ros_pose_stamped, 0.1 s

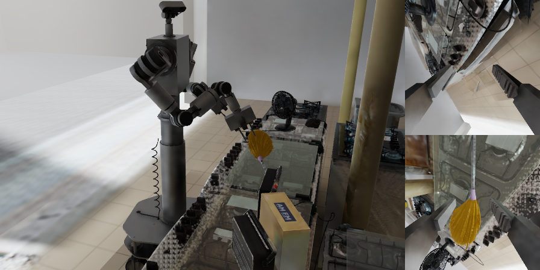R 500 -236 220, 44 11 -89, -87 -18 -46, 48. L 331 417 139, 57 33 -76, -65 -38 -65, 57. Base. Head -39 45. Camera 554 -2016 870, -16 93 -34, 99 17 0
right_pose: {position: {x: 0.4998, y: -0.2356, z: 0.2204}, orientation: {x: -0.756, y: 0.611, z: -0.144, w: 0.187}}
right_gripper: {position: 0.0475}
left_pose: {position: {x: 0.3306, y: 0.4169, z: 0.1394}, orientation: {x: -0.812, y: 0.467, z: -0.175, w: 0.302}}
left_gripper: {position: 0.0573}
base: {forward: 0.0000, left: 0.0000, turn_left: 0.000}
head: {pan: -0.678, tilt: 0.781}

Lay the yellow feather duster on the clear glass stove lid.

finished: true
